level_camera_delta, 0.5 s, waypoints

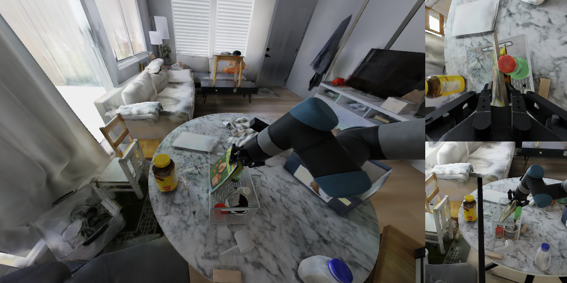R 105 362 329, -38 87 31, 91 42 -6, 21. Camera 517, 3 63 78, 100 -5 0

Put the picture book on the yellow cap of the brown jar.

R488329501501500491480
